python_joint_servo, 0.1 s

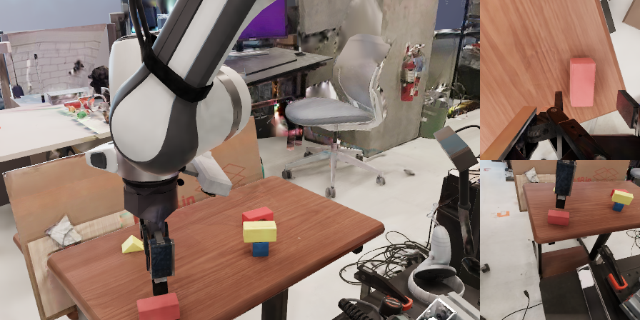R joints 30 17 -3 -133 4 151 -46, 466 238 76, -1 2 -100, -94 33 1, 60. Camera -55 485 484, 74 -57 -37, -61 -79 0
arm.servo_j([0.521, 0.299, -0.050, -2.327, 0.067, 2.632, -0.804])
arm.gripper.move(0.060)

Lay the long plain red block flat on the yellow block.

arm.servo_j([0.537, 0.315, -0.059, -2.321, 0.028, 2.644, -0.761])
